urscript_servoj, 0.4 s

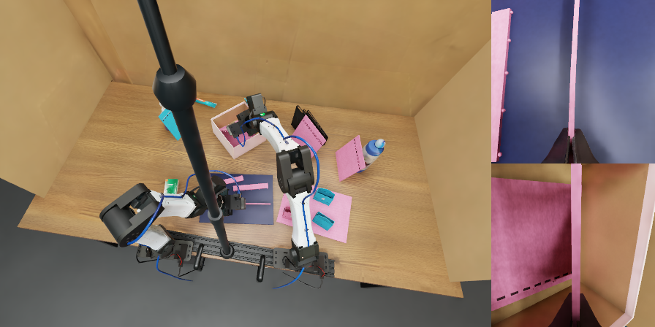R joints 23 131 109 -31 -12 -103, 538 8 114, 48 42 -77, 60 48 64, 3. L joints -41 85 22 13 18 41, 196 2 26, 23 -63 -74, -97 -11 -21, 4. Camera -126 -47 1003, 46 2 -89, 8 -100 1
servoj([0.3991, 2.2854, 1.9102, -0.5366, -0.2049, -1.7926]) # right
rq_move(247) # right
servoj([-0.7218, 1.4874, 0.3758, 0.2228, 0.3196, 0.7081]) # left
rq_move(244) # left

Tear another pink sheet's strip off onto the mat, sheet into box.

servoj([0.4058, 2.2901, 1.9166, -0.5365, -0.1979, -1.7839]) # right
rq_move(161) # right
servoj([-0.7314, 1.4797, 0.3555, 0.2286, 0.2957, 0.6913]) # left
rq_move(175) # left
